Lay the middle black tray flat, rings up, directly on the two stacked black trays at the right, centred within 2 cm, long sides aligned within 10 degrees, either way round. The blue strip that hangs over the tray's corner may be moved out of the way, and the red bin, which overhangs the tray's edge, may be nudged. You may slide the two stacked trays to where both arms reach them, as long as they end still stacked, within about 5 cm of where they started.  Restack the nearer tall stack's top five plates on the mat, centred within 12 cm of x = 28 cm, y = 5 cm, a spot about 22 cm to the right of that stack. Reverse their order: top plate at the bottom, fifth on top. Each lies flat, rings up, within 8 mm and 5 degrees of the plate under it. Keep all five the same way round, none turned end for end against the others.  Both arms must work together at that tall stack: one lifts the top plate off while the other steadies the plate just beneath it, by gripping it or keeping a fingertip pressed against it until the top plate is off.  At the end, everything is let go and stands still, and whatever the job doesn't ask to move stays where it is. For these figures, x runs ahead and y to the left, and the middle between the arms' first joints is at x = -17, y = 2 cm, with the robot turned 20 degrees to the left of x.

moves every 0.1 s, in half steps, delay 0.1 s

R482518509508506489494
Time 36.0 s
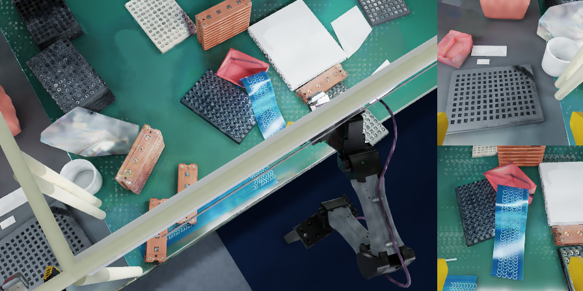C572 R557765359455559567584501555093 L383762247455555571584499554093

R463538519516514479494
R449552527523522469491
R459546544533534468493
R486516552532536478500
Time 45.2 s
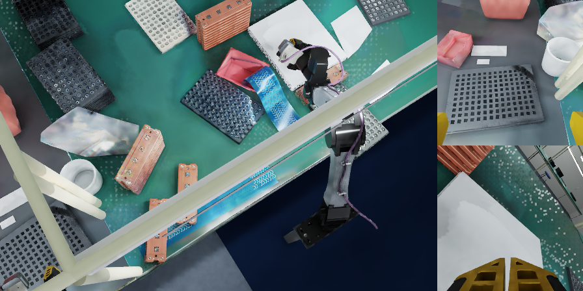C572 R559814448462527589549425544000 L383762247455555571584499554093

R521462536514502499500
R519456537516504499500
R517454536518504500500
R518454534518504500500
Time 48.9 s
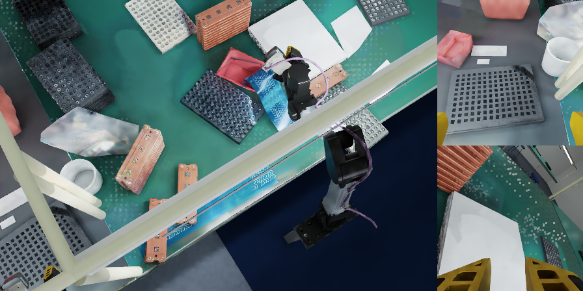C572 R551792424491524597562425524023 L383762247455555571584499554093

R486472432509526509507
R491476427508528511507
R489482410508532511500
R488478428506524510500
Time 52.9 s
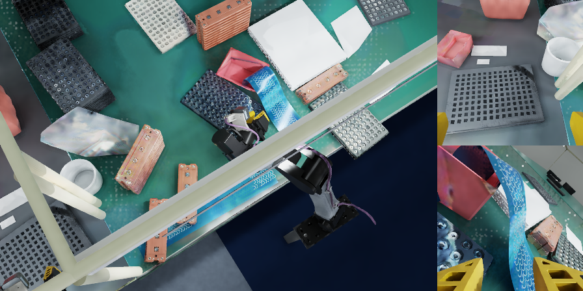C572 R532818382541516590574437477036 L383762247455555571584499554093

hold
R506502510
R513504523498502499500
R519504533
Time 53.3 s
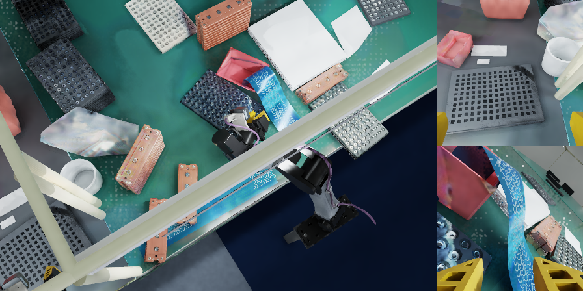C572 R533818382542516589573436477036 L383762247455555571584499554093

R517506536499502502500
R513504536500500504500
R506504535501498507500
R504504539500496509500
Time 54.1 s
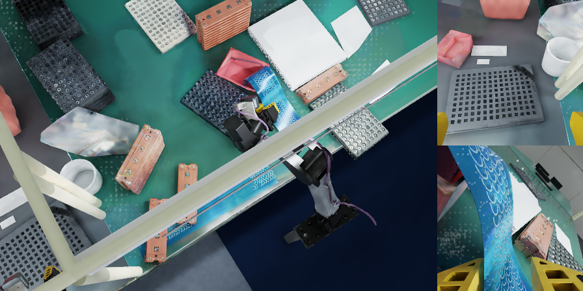C572 R542819391551515585568432471029 L383762247455555571584499554093

R476494515502490513500
R476494515502490513500
R477494513502490513500
R480494512503492511474
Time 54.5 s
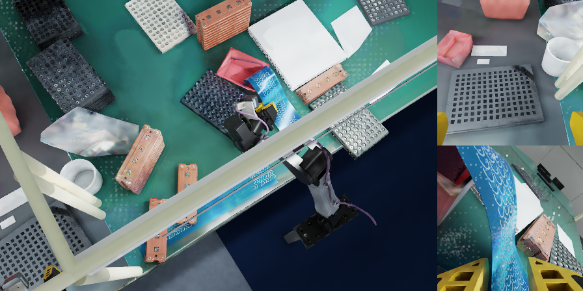C572 R541820391549515586569433473026 L383762247455555571584499554093

R484492509502494508474
R490492506503498506490
R492504502497494501500
R496506500496496498500
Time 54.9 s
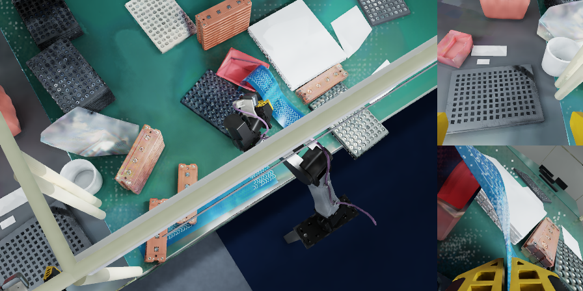C572 R540818393548515587572437471001 L383762247455555571584499554093

R496506498495496497500
R502492496
R502478496
R502462496
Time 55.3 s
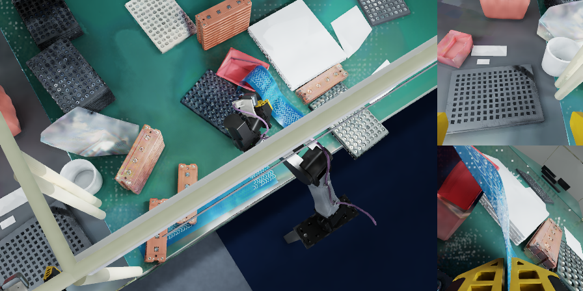C572 R539818393546515587573437472001 L383762247455555571584499554093

R502444496
R499428497
R501416498
R503408499506504501499
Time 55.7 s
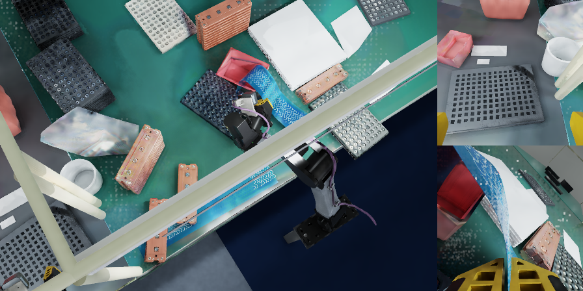C572 R539814393544518588572435477001 L383762247455555571584499554093

R504408497506506501499
R505428498506506501499
R506448497504506500499
R510464494504506500499
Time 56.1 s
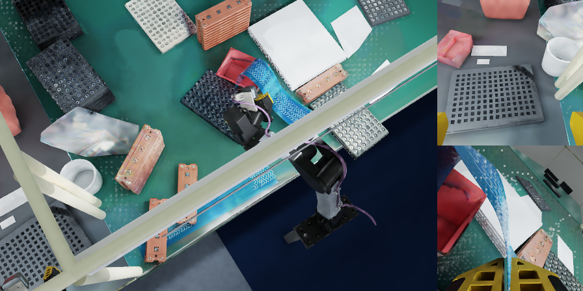C572 R538806393544518588573435477002 L383762247455555571584499554093

R507468495506506501499
R506466497508506502499
R506464497509506505499
R506466497509506505499
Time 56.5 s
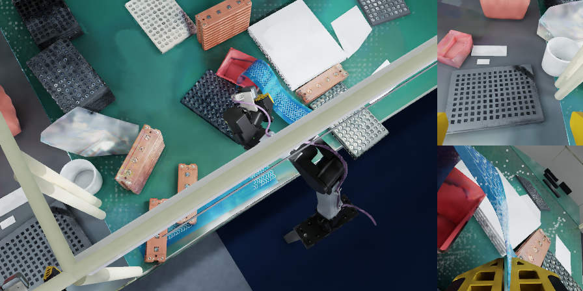C572 R538806393544519588572434478002 L383762247455555571584499554093

R505470498507506504499
R505482498506506501499
R506494497504506500499
R506502497
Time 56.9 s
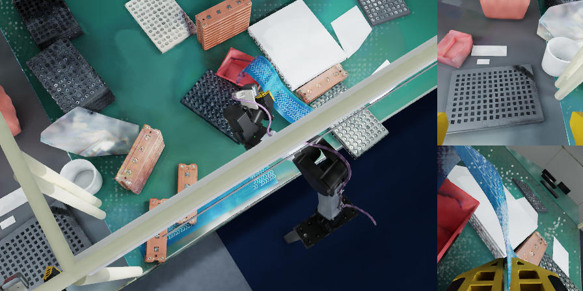C572 R538801393545517588572436475002 L383762247455555571584499554093

R504504497
R503506499
R501506498
R500506500
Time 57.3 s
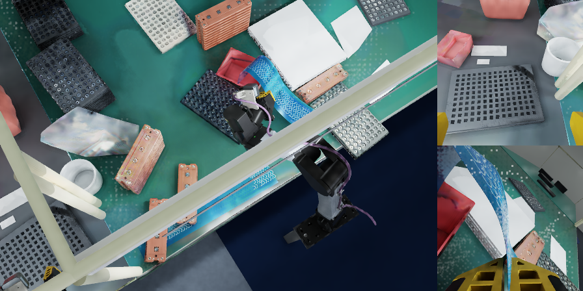C572 R539801393547516587572436473002 L383762247455555571584499554093

R500506500
R500506500
R500506500
R500506500
R504486514496494498499
R508464527496490495499
R517446550492484494499
R522430566491478495499
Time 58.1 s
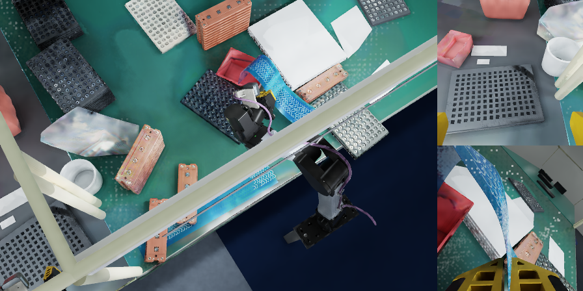C572 R540800394546516587571434475002 L383762247455555571584499554093

R520438581489472494499
R512448592489464494499
R500462581491464495499
R497472582491462495499
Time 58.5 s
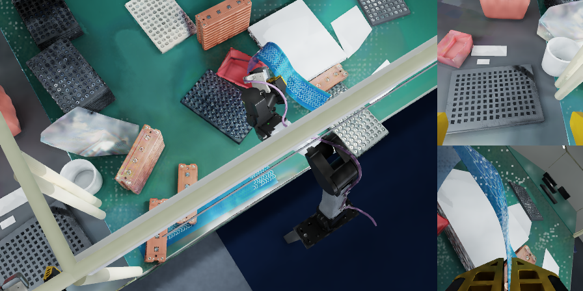C572 R548794405542521588569430483002 L383762247455555571584499554093

R495476586493460496499
R493478582495462497499
R497486587494462494499
R496498593491460491499
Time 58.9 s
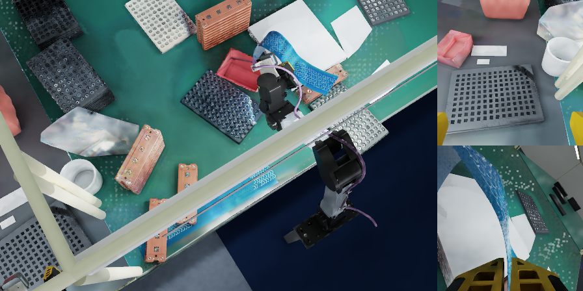C572 R552792416533524591569428494002 L383762247455555571584499554093

R493504587491462491499
R497508587490462490499
R496510588488460489499
R494510580487462491499
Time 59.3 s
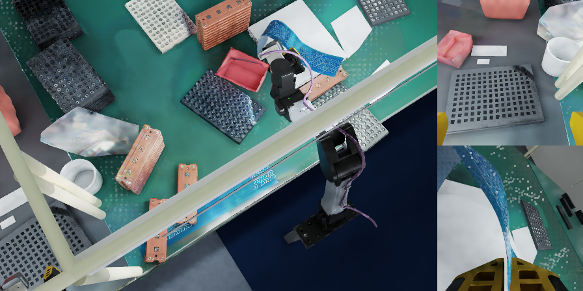C572 R557791429523527593566425506002 L383762247455555571584499554093

R498522580485460490499
R498532580483458489499
R493534569485462490499
R495548565485462490499
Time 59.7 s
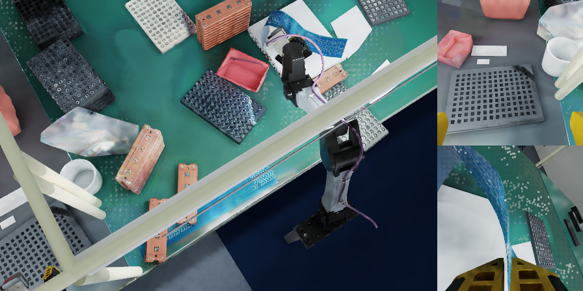C572 R560792440515531594563424515002 L383762247455555571584499554093

R493558564485462490499
R490550553490466493499
R492562545492470494499
R488564535492472494499
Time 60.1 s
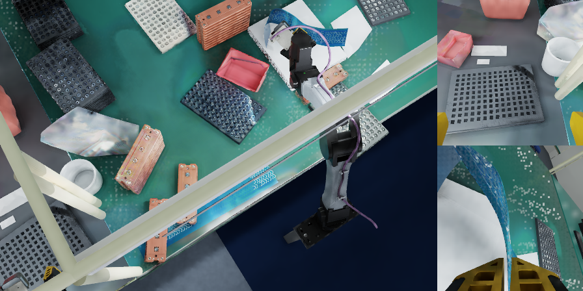C572 R563799448507537593558423527002 L383762247455555571584499554093

R484552535496474495499
R488548532499476497499
R489536530503478499499
R489530530504480500499
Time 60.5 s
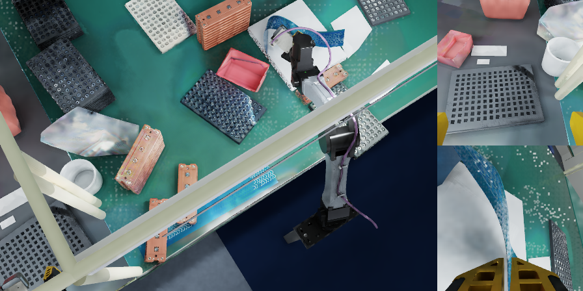C572 R564809450502543590554423535002 L383762247455555571584499554093

R489520530506482501499
R487510529509484500499
R487506525511484501499
R488506523511486501499
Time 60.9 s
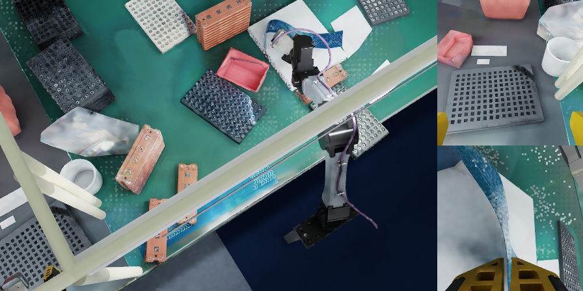C572 R564814452500545589552424538002 L383762247455555571584499554093

R489508521510486503499
R490514519508488502499
R490516519508488502499
R489510517508488502499
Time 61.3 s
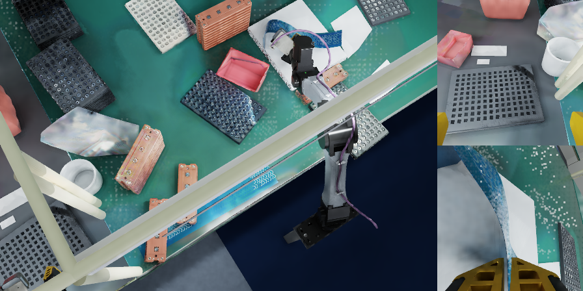C572 R564816453499544590552423538002 L383762247455555571584499554093

R489506517508488502499
R490504515508488502499
R490504515506488501499
R490506515506488501499
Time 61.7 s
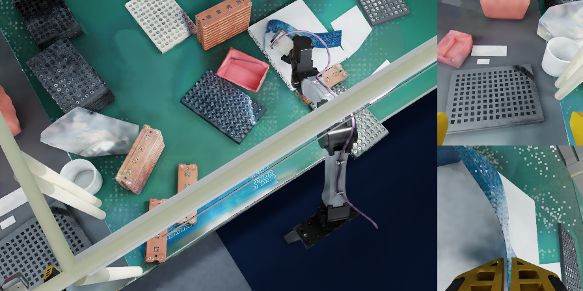C572 R564816453499543590552423537002 L383762247455555571584499554093

R490506515506488501499
R491504513505490503499
R491500509504492502499
R491498504502494501499
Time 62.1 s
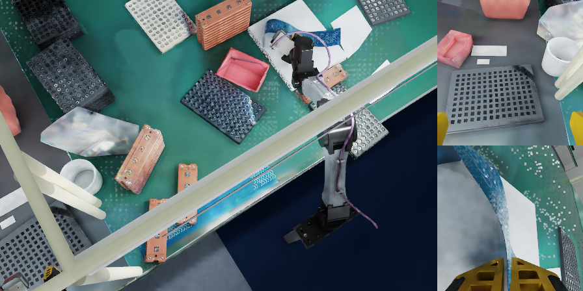C572 R563817454496541591550422537002 L383762247455555571584499554093

R493498501
R496500500
hold
hold
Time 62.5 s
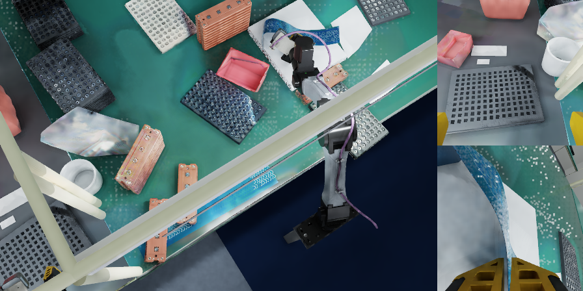C572 R562817455494541591550422538002 L383762247455555571584499554093

hold
hold
R500500500500502500525 L523502494496494498481
R500500500500502500525 L545504488491486495481
R500494487500502500518 L572512479489478492471
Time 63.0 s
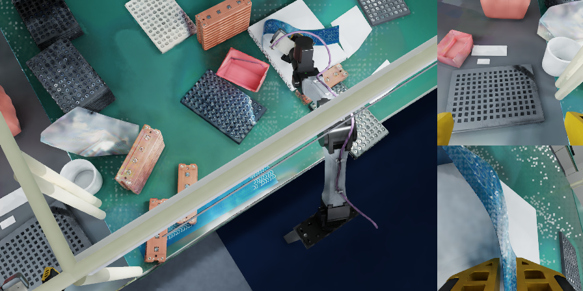C572 R562817455493541591550422538016 L383762247454555570584499555080

R502488474 L591518474487474486481
R504482462 L595528466485468481490
R506480463 L563530470488474480500
R505452457 L560544468490470476481
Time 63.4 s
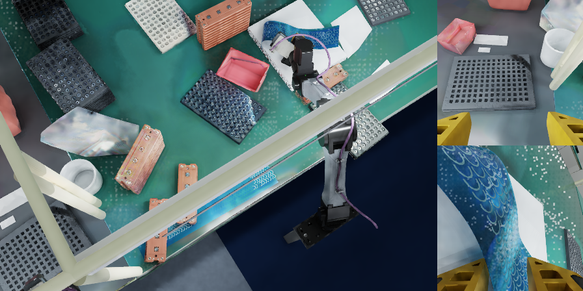C572 R563821452494544590549423541026 L396761245449559563578501562056

R502424454507502504500 L562554465491468475481
R502418445507502504500 L575558465492466473490
R491404441500500509510 L578550464493464474481
R479400437493498514510 L569552464494462472481
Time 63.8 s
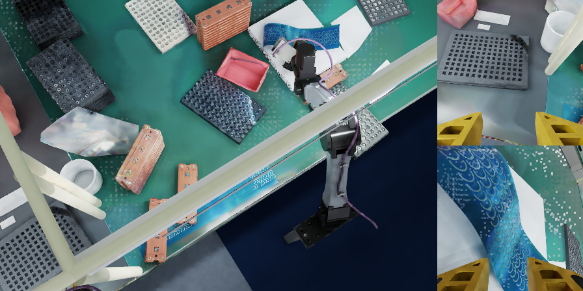C572 R564817447494544590550423541028 L406767242448565555571497571033

R471404430484496517505 L563560463495462470490
R457422423475494521508 L556562466496462469481
R447442417468492522508 L553562469499462468481
R438454417464492521500 L551558473501462469495
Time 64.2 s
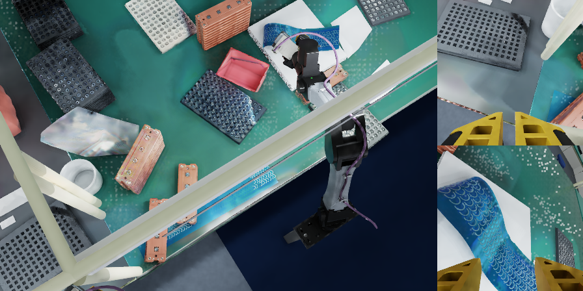C572 R560802440489546588553428544040 L417773239450571549561489579003

R452462436473494517500 L532542474501468478500
R445462441477496517505 L530538477501470478500
R438468442477496517505 L528540481501472476500
R421468440476496519500 L537546486502472474500
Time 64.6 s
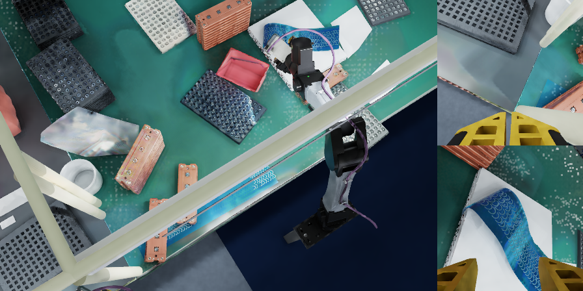C572 R550801433482558580556440556047 L424780238455577545549479585000

R437464448483496516500 L528536485501476480500
R439466449483498516505 L527532487501478480500
R439472449483500516505 L526532489502476479500
R429472446480500517500 L534536491503478477500
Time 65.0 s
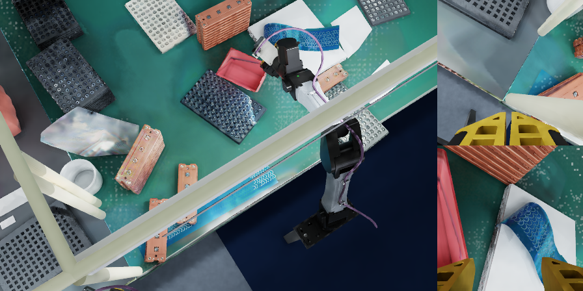C572 R540800428476562574557447563050 L428784239460580545542473586000

R441474453484500514500 L528530490501482480500
R439482452482500513505 L528528490501480480500
R439494452479500514505 L532528492501482478500
R428498448476498515500 L541534495500484475500
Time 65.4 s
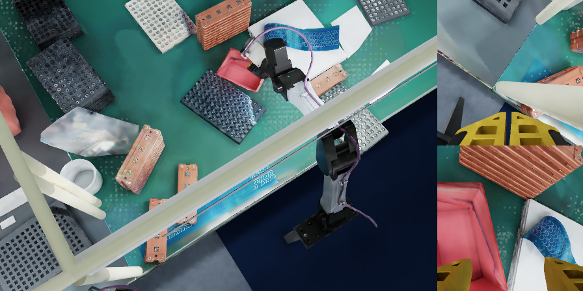C572 R528797423471564571559454566054 L434787240467582546535465587000

R442504456478498511500 L528526490499484481500
R438516454475498509506 L531524489499484481500
R439524452472500510506 L535524489500486479500
R428522448469500511500 L546528490499490477500
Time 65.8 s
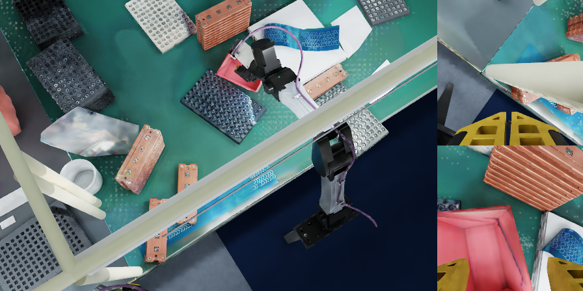C572 R518794419465566566560462570059 L440790242476585547529460587000

R444518452475498509500 L532524487497488480500
R441516453475498509505 L535520485497490480500
R441518453473498508505 L541520486496494478500
R429516451472498510500 L558522485495500475500
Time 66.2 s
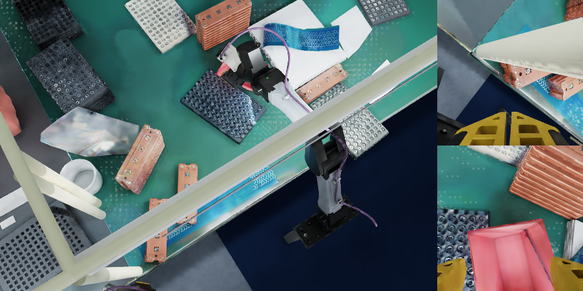C572 R507795414459569560560471574064 L447792242486586549525455586000

R446518453476498507500 L540520485494496481500
R443526449474498507500 L539518482494498481500
R441532453473500508500 L540516480494498481500
R433536455473500508500 L549516481493506478500
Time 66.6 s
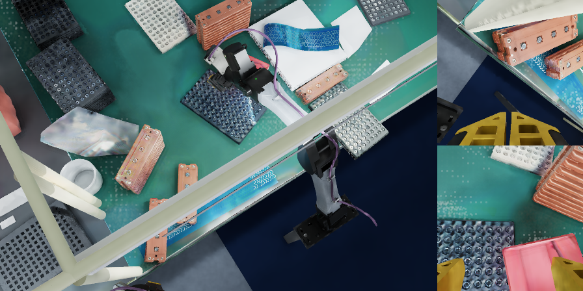C572 R496796410454571554560480578065 L455793242498587549525453585000

R430552452473498508500 L556514484492514480500
R434564454474496507500 L556512489493516483500
R446562460477498506500 L555512491494518486500
R451564469478500507500 L551508511500522496500
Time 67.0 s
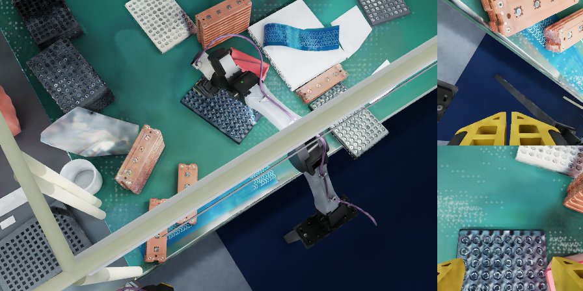C572 R485803405450574546558490581065 L464794241512587547532451581000

R448562475482500509500 L547504534507524504500
R457540482489500508500 L534502538508518506500
R471518487494500508500 L520500560516514517500
R484498492496502507500 L512498576523512526500
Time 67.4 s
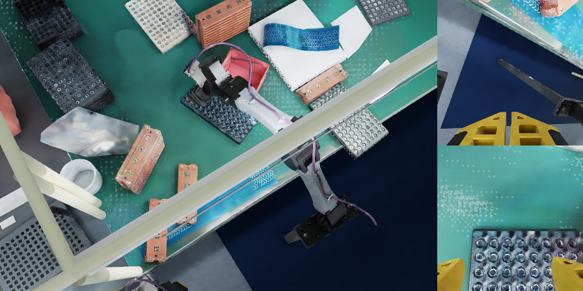C572 R479814402449577539558497581065 L473795243522587544544451575000

R491488495499502506500 L508498595530516537500
R494490494 L505498607534518543500
R495492493 L495494613536516547500
R495492493 L488490616539514550500
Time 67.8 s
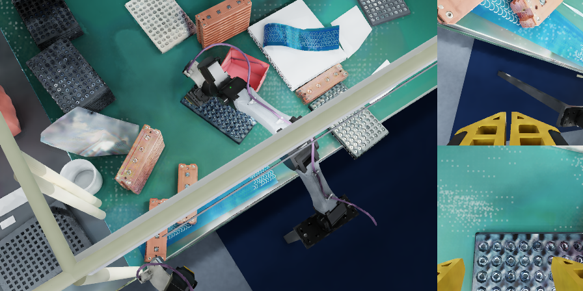C572 R477814402448576539559498581065 L476795254514585550556451567000

R497494494 L485490587531510539500
R497494494 L479488586530508541500
R500494496 L475488591531506544500
R501494498 L477490578527504539500
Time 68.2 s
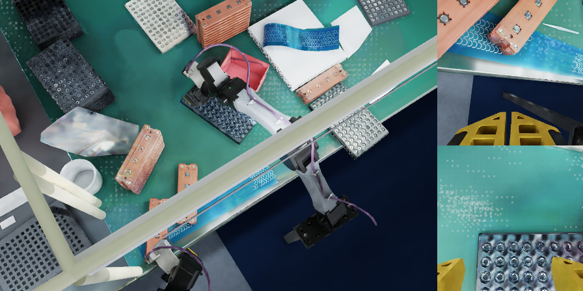C572 R477814402447576539559499581065 L476795268503580561571455555000

R503494499 L468492585525500543500
R503494499 L461490590526498545500
R503494499 L462486575522496539500
R503494499 L461486579523496542500
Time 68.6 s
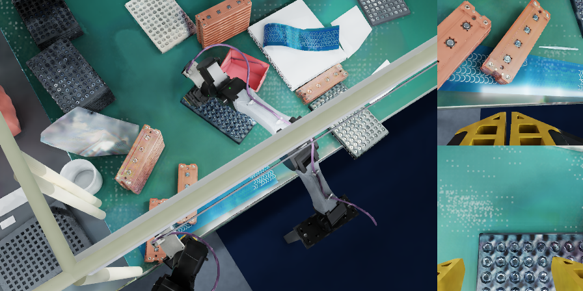C572 R477814402447576539559499581065 L474796278492576565578464551000

R503494499 L455482585524494544500
R503494499 L455484580522492543500
R503494499 L449482584521490545500
R503494499 L444476588523488546500
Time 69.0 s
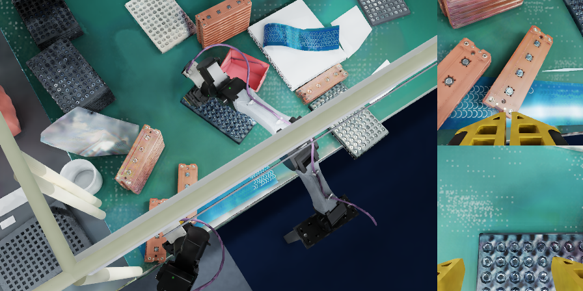C572 R477814402447576539559499581065 L470798288480570569583475549000

R503494499 L447474578521488541500
R503496499 L446472580521486541500
R503496499 L447466578522484539500
R503496499 L444466579523482537500
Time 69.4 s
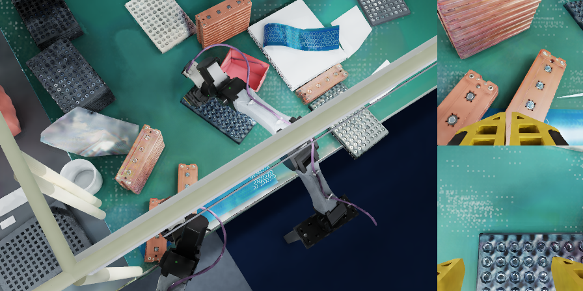C572 R477814402447576539559499581065 L465800298467563571585488551000

L456462561521486529500
L459460551521486525500
R503504499 L462460546520486522500
R503506499 L462466546518484521500
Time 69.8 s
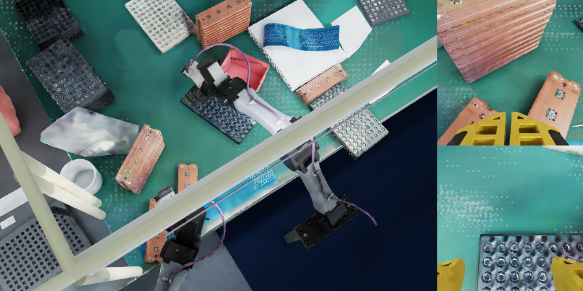C572 R477812402447575539559499581065 L460801306457555572584496553000

R503506499 L463470539515484519500
R501504498 L468468535514486516500
L470468531514486516500
L471470530514486516500
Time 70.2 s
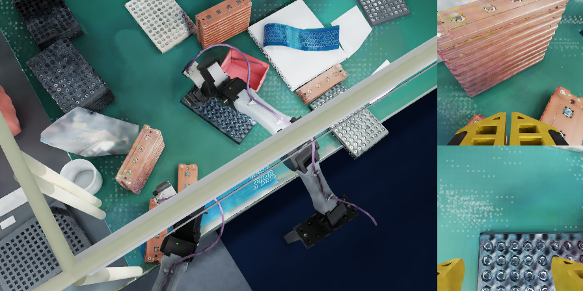C572 R477813401447576539559499581065 L457801310452550572583499556000

L470474527512486516500
L470474527512486516500
L474472523511488513500
L479472518510490510500
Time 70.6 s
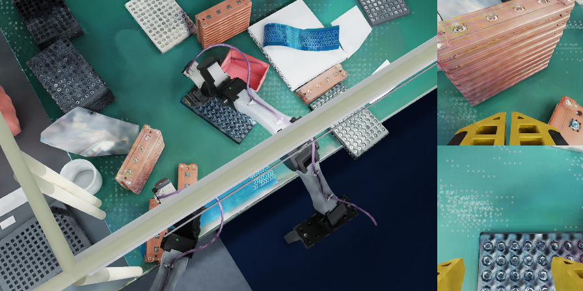C572 R477813401447576539559499581065 L455801312448547571582502558000

L482472513510490507500
L483472511510490507500
L483474511510490507500
L483474511508490506500
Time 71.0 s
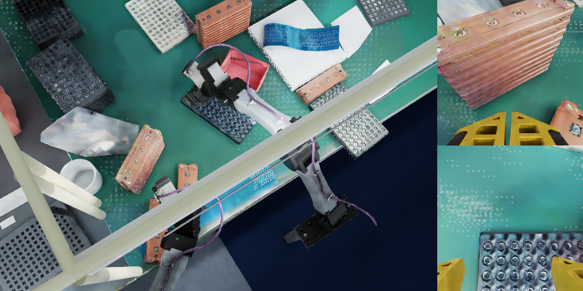C572 R477813401447576539559499581065 L454800313447545572581503558000

L485480508508492506500
L489488503504494505500
L496496500
hold
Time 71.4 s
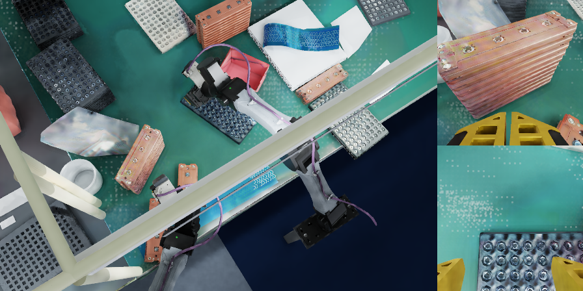C572 R477813401447576539559499581065 L453797315444541571579502561000

hold
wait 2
R488518510
R476536519
R462558530
